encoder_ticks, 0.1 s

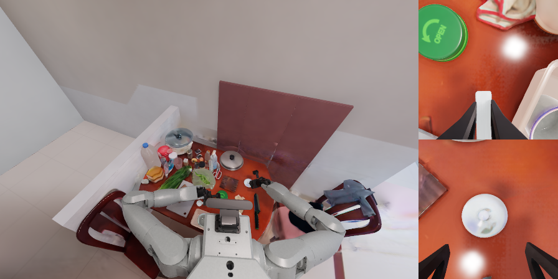R joints -50 -64 77 98 -82 -34 -15, 618 -292 109, 53 22 -82, 38 -92 -1, 80. L joints 66 55 -99 -119 39 50 23, 412 80 126, 5 -34 -94, -100 -9 -2, 15. Camera -97 57 1383, 69 4 -72, 6 -100 -1
1474,1325,2926,3162,1110,1663,1874,80,2803,2671,923,697,2494,2614,2306,15

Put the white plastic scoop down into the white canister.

1474,1325,2926,3162,1110,1663,1874,81,2738,2753,973,639,2516,2521,2273,0
